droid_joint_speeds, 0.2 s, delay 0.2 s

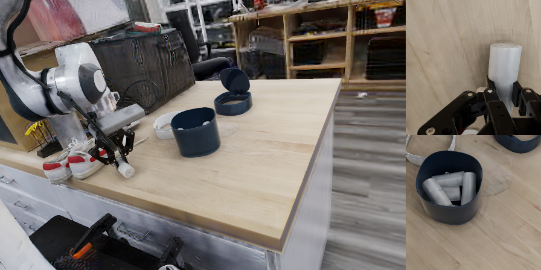R joints 10 17 14 -150 -14 165 -36, 381 196 22, 0 0 -100, -95 31 0, 22. Camera -29 -405 423, 72 52 -47, 48 -85 -20

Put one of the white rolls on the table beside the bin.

[0.00, -0.01, 0.00, -0.01, 0.00, 0.01, 0.00, 0.50]
